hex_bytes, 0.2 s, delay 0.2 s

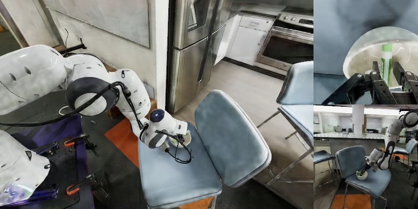R 134 794 517, 41 88 25, -43 -5 90, 31. Camera 849, -1 71 71, 100 2 0

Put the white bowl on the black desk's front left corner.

7F48B77A188996172A975
